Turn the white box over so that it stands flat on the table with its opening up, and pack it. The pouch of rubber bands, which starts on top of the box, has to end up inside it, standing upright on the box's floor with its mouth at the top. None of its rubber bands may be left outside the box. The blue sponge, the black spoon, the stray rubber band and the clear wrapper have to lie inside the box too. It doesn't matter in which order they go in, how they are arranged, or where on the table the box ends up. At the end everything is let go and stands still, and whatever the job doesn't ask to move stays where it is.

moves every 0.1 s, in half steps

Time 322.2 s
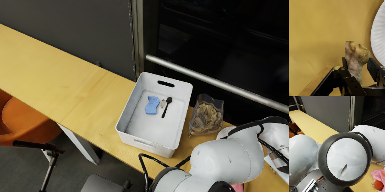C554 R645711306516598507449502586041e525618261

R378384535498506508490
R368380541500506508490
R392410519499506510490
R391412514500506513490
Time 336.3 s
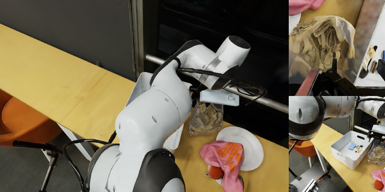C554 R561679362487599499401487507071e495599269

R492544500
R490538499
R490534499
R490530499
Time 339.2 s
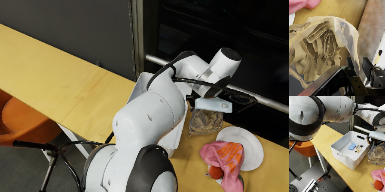C554 R559690362488599500401488506020e492601271

R499500502500500500477
R499500502500500500486
R499500502500500500493
R499500502500500500493
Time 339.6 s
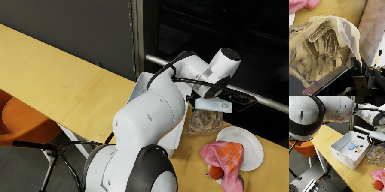C554 R559690362488599500401488506007e492601270

R499454502500500500493
R499406502
R498360499
R497322497
R494352492
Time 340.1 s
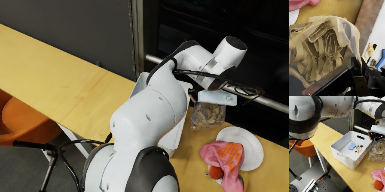C554 R559676364488599502401488504007e492598269

R497352489
R500354485494506500493
R500344485494506500493
R497330484494506498493
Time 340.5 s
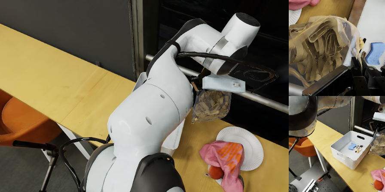C554 R558656364487599503401487504007e494593266

R470362482494508498493
R443398480492512498493
R419434477490514497493
R432464477490512497493
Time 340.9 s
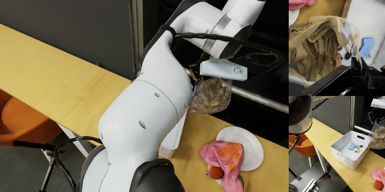C554 R551642364487599504401487507007e493588263

R425478472492512500493
R423484470494514498493
R417484470496516499493
R431482472498514499493
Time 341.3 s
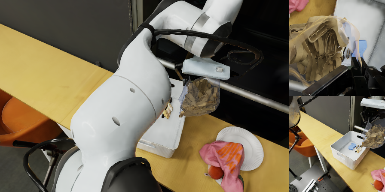C554 R539642364488599501401488510007e484583261

R425482472498514499493
R423482472498514499493
R415482470498516499493
R433482473498514499493
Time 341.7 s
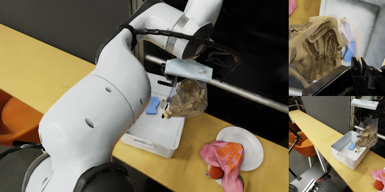C554 R527642362488599501402488514007e475578257

R429480474500514500493
R427480473501514498493
R418480473501516498493
R432480475500514500493
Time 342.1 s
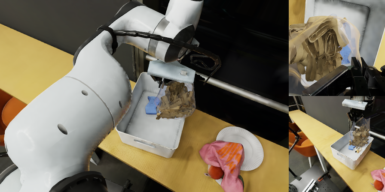C554 R515642361488599502402488518007e469574253

R428482476500514500493
R428486476500514500493
R420490475499514497493
R438488479499512497493
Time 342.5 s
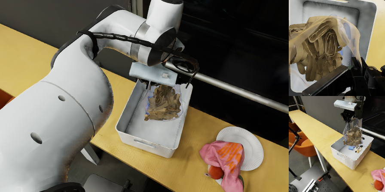C554 R503643360488599502403488522007e464571248

R453512481501510498493
R472538483501510498493
R483560482501510498493
R490574484500508500493
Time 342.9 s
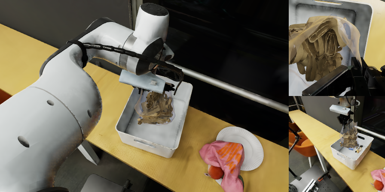C554 R497651358489599502404488524007e461570246

R493580489500508500493
R495582496502506501493
R499558502
R501558504
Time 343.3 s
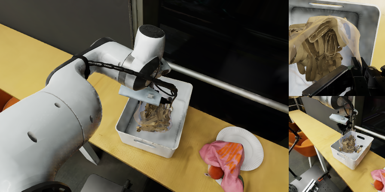C554 R496664356489599502404489527007e459571247

R501562509
R503570509
R505560510
R509554511
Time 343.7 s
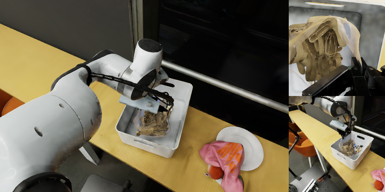C554 R495675356489599502404489527007e457573249

R508544513
R508536515
R506530514
R507522513
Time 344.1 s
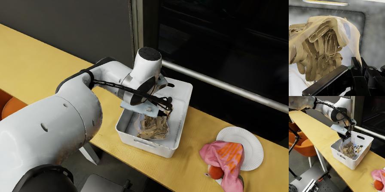C554 R496683356489599502404489527007e456576251

R507516513
R507512513
R506510514
R506510514
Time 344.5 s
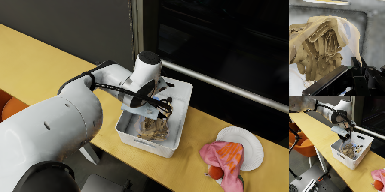C554 R496686356489599502404489527007e456577252

R506510514
R507506513
R505500512
R505500512
R505500512
R505500512
R505500512
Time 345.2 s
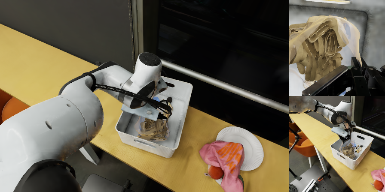C554 R496687356489599502404489527007e456578253

R505500512
R503500509
R502500507
R500500506
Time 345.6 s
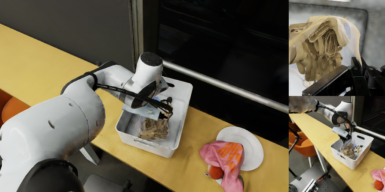C554 R497687357489599503404488527007e456578253

R501500504
hold
hold
R500500500498500499540
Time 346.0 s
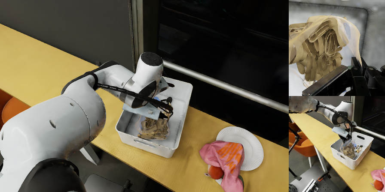C554 R497687357488599503404488527008e457578254

R498500499498500499540
R503462499498500499540
R509426497498500499531
R515392492498500499523
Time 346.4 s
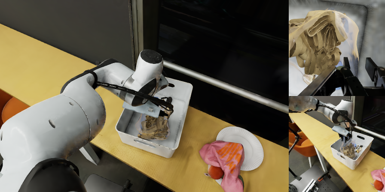C554 R498684360489599505404489526039e457577253

R514370481496502501515
R507358471493504502506
R502356467492504504500
R496396465492504504500
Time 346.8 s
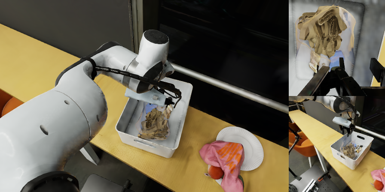C554 R501665361490599506404488524049e460573249

R494438467492504504500
R494474467491506501500
R494492467489506501500
R493496469488506498500
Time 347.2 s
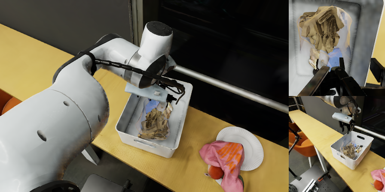C554 R500660360488599507404487524049e461570247

R493496469490506499500
R495494475492504500500
R497494482
R500496487
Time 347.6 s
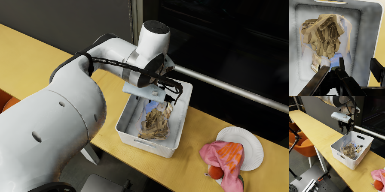C554 R500660357489599503404489527049e461570247

R500498492
R499498496
R497498497
R496498501
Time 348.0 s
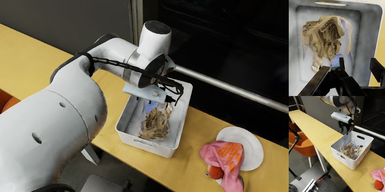C554 R500660356489599503404488527049e461570246

hold
hold
hold
hold
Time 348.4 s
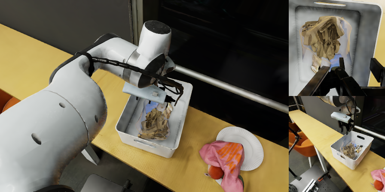C554 R500660356488599503404488527049e461570246

hold
hold
hold
hold
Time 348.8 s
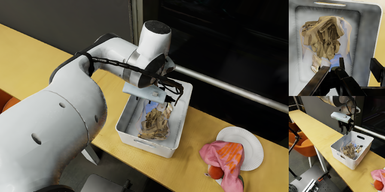C554 R500660356488599503404488527049e461570246

hold
hold
hold
hold
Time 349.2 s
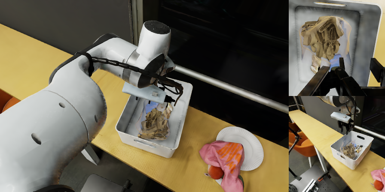C554 R499660356488599503404488527049e461570246

done
